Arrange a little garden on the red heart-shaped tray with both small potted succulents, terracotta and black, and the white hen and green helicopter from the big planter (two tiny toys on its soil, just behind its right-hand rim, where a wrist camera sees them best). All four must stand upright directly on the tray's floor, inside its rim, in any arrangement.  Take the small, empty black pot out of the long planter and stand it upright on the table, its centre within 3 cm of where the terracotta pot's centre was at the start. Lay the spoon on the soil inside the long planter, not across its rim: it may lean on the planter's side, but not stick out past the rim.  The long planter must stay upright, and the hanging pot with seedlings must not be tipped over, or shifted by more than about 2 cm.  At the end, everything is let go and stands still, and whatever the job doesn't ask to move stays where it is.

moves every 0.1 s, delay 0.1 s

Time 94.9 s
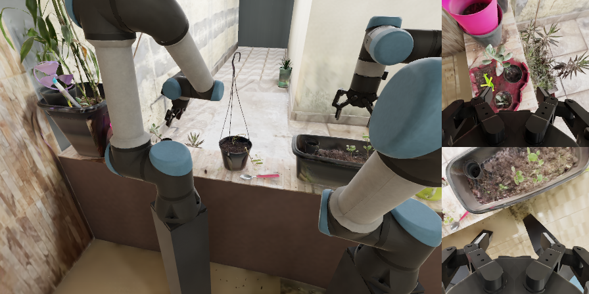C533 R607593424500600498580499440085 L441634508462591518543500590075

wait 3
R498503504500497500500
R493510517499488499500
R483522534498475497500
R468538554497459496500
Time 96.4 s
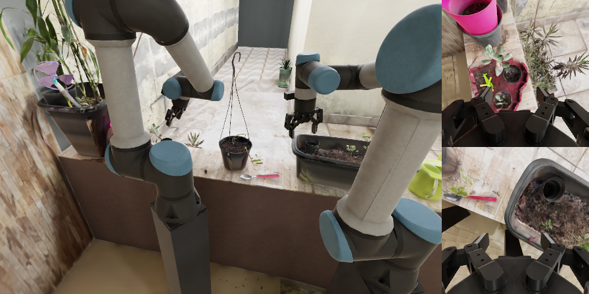C533 R575626454514599497594488532085 L441634508462591518543500590075

R412579512496451494500
R427566506497460495500
R449546502498472496500
R469528500499484498500
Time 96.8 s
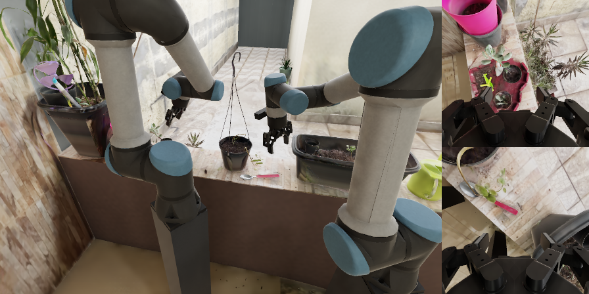C533 R556643457519598500575486565085 L441634508462591518543500590075

R483515500499491499500
R492507500500496499500
R496504500
R498502500
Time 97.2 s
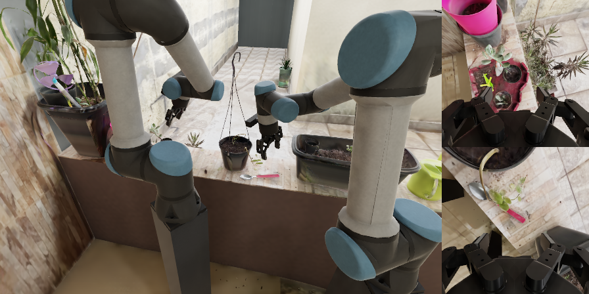C533 R552647457520598501570485570085 L441634508462591518543500590075

hold
hold
hold
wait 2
R498504501500493503460
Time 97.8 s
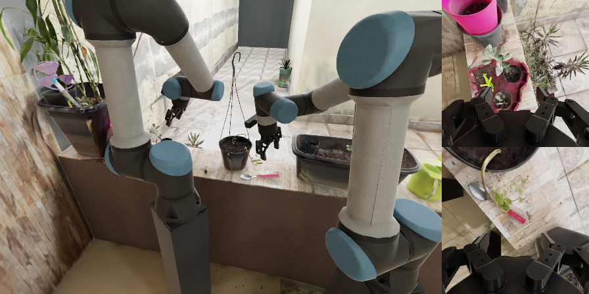C533 R552647457520598501569485570085 L441634508462591518543500590075

R496508501500485505460
R497514501500478507460
R498518501500474508490
R501520502500472509460
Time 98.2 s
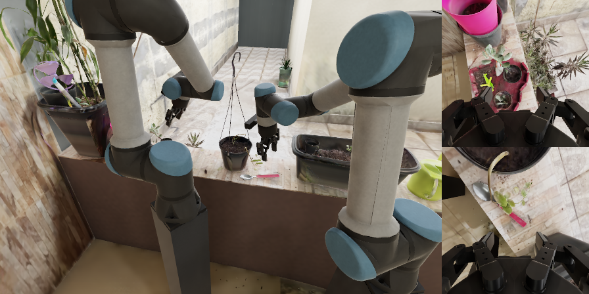C533 R551649457516599504560487579054 L441634508462591518543500590075

R503522503499471509475
R504518502499477507483
R505519502499478507483
R506520502499478506500
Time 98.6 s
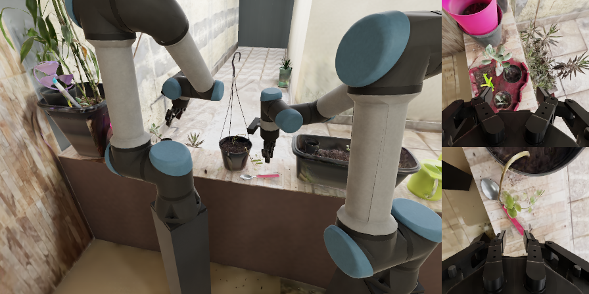C533 R551654458508599506542491590029 L441634508462591518543500590075

R506518502499481505500
R507519502498480505500
R507520502498480506500
R507520502497481505500
